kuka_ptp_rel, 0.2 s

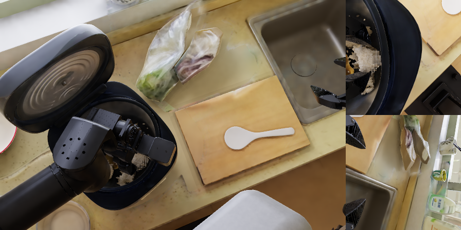R joints 3 -8 -46 -130 31 47 93, 384 -445 188, 77 30 -57, 39 -92 3, 92. L joints -74 41 -88 -116 -7 32 -80, 372 59 105, -11 -13 -99, -72 70 -1, 49. Camera 161 51 1060, 28 -12 -95, -38 -93 0

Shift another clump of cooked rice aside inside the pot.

L: PTP_REL {A1 -0.02, A2 0.10, A3 0.04, A4 -0.06, A5 0.03, A6 -0.08, A7 0.00}
L: GRIP(63.9)
